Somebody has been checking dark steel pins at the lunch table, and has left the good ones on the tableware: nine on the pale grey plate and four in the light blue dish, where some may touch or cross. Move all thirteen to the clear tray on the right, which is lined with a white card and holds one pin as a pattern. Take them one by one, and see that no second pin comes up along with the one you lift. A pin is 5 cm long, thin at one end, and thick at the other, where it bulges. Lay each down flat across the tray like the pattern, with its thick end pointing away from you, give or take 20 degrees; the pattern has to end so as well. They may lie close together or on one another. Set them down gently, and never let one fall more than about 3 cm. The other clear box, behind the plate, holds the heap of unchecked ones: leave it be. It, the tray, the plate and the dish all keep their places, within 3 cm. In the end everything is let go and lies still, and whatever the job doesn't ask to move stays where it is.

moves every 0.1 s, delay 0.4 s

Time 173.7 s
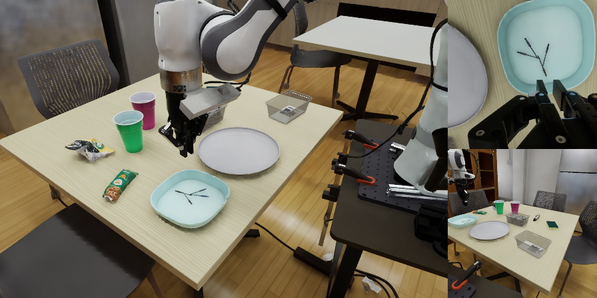C535 R477613401499600500432499427016e579486413

R496501496
R496501497
R496501497
R497501497
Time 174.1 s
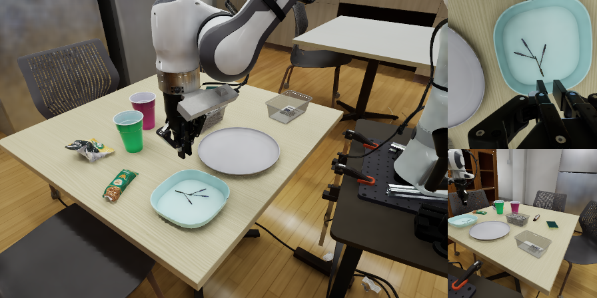C535 R476613400499600500432499427016e578487413

R498501498
hold
hold
hold
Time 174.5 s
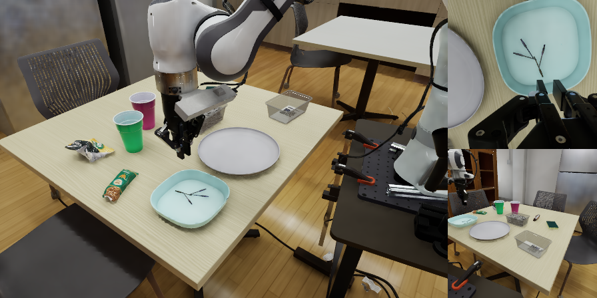C535 R475613399500600500431500427016e577487412

hold
hold
hold
hold
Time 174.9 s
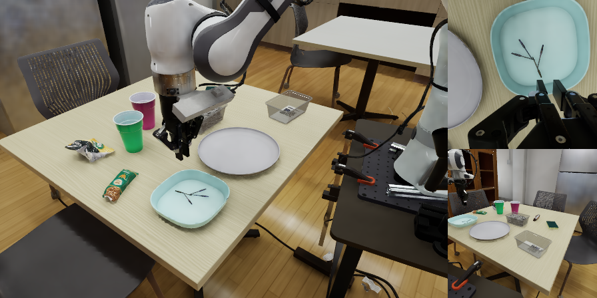C535 R474613399501600500431500427016e576488413

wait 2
R499512502500495500500
R496524503500490500500
R493537504500486500500
R488546504499483501500
R484548505498482502500
R482547506498482502500
R484533505498487502500
R484529504498488502500
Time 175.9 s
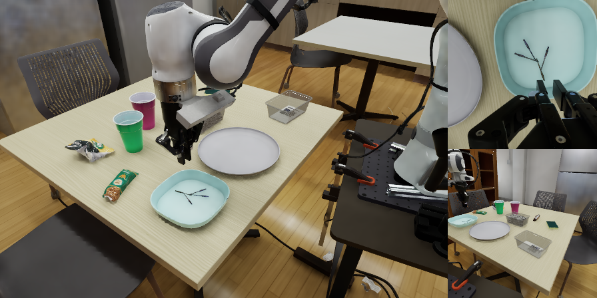C535 R475620399502600502439503421016e573491413

R485525503499489503500
R486520503499490503500
R488520503499491503500
R488519503498491502500
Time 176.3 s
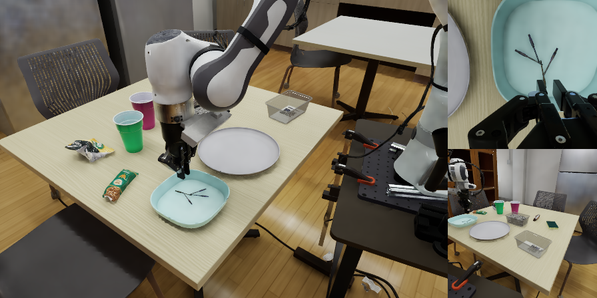C535 R473632401503600501450502414016e568498415

R489517503498492502500
R490514503499494502500
R490513503499494503500
R490512502499494503500
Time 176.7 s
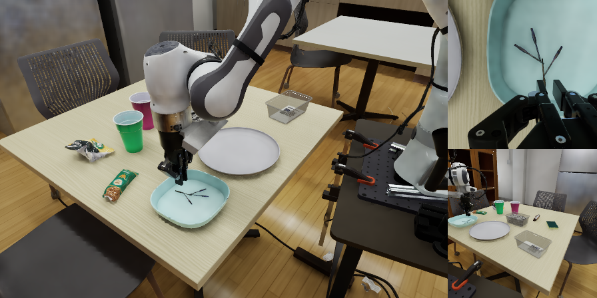C535 R472636401502600501456502410016e565501416

R491513502499494503500
R492510502498495502500
R492510502498496502500
R492510503499496502500
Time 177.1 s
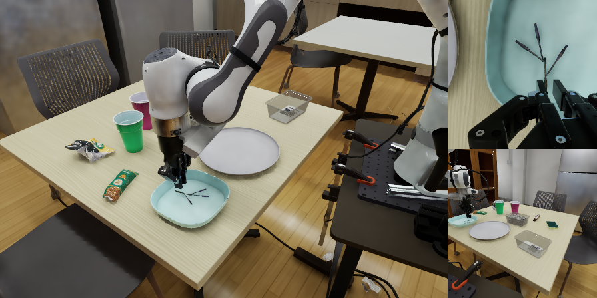C535 R470640401502600501461502408016e563504416

R492508502499496502500
R493507502499497503500
R494505501499497503500
R494504501499497503500
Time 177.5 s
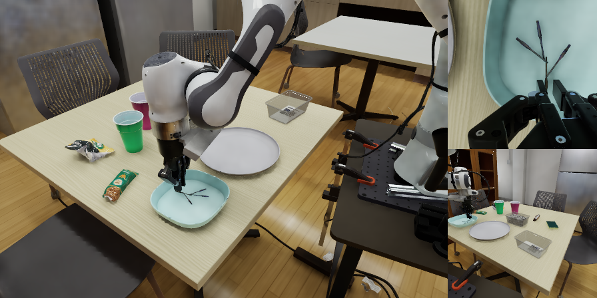C535 R470641402503600501463502407016e562506416

R495504501499498502500
R495504501499498502500
R496504502
R497503502
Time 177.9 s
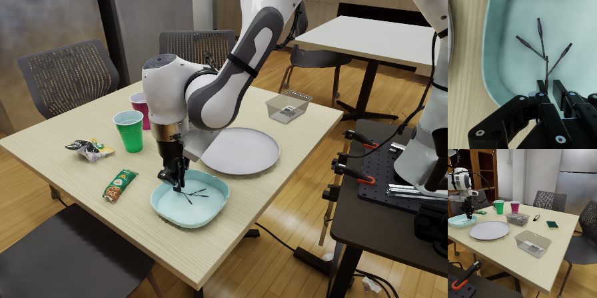C535 R469642402502600501464502407016e562507417

R498502502
hold
hold
hold
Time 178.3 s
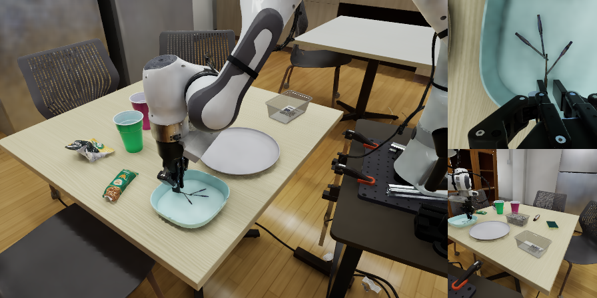C535 R468643402501600501465501406016e562507417

hold
hold
hold
hold
